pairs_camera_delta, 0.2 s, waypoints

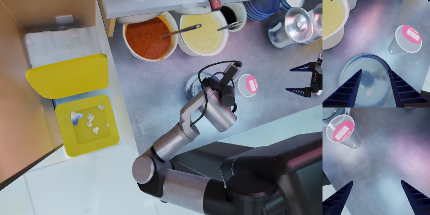R 578 -126 966, -78 -9 62, 38 -86 35, 103. L 228 -88 854, 32 -36 88, 82 57 -6, 57. Camera 887, 29 -7 -96

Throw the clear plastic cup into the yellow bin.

R: position x=+0 y=+0 z=+0 rotation rx=+0.0 ry=-0.1 rz=+0.1 grip=+1 | L: position x=+31 y=+7 z=+11 rotation rx=+1.6 ry=+0.2 rz=+8.4 grip=+41
